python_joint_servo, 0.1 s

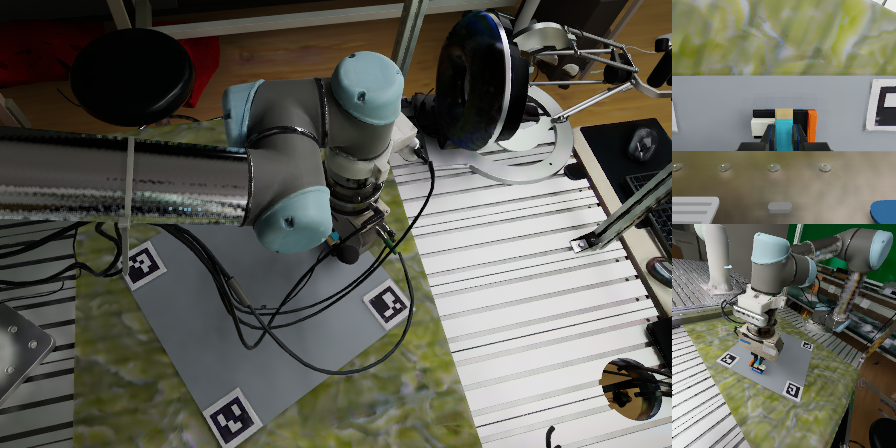R joints -4 -68 85 -108 -89 -27, 631 78 74, 0 1 -100, 41 -91 -1, 15. Camera 494 -272 812, 16 44 -88, 97 -22 7
arm.servo_j([-0.064, -1.191, 1.487, -1.877, -1.558, -0.480])
arm.gripper.move(0.015)

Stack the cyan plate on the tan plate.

arm.servo_j([-0.066, -1.188, 1.496, -1.886, -1.558, -0.481])
arm.gripper.move(0.000)
